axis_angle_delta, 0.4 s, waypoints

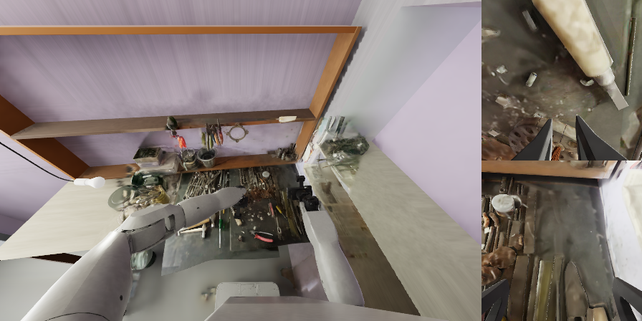R 601 -284 200, 79 -8 -61, 1 -99 14, 89. L 552 64 58, 10 -1 -100, 11 99 0, 20. Base. Camera 155 61 924, 69 0 -73, 0 -100 0

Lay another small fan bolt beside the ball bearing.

right position: 0.0 0.0 0.0; rotation: 0.01 -0.99 0.17 0.1
left position: -1.1 -0.8 -0.4; rotation: -0.01 0.11 0.99 16.3; gripper: 2.2
base: 0.0 0.0 0.0
